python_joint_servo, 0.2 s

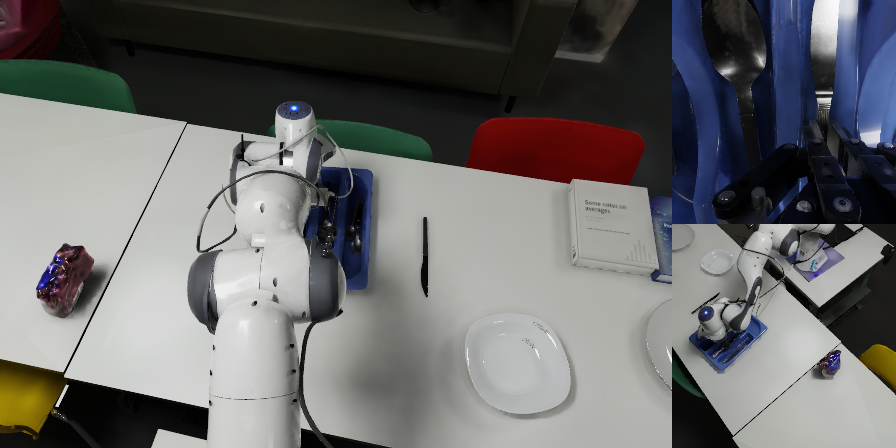R joints 13 62 -2 -66 3 128 4, 744 154 15, 0 0 -100, -14 99 0, 10. Camera 12 -95 1110, 53 12 -84, 22 -98 0
arm.servo_j([0.234, 1.073, -0.040, -1.149, 0.050, 2.227, 0.063])
arm.gripper.move(0.010)

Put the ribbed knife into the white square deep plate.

arm.servo_j([0.237, 1.029, -0.043, -1.164, 0.051, 2.188, 0.064])
arm.gripper.move(0.000)
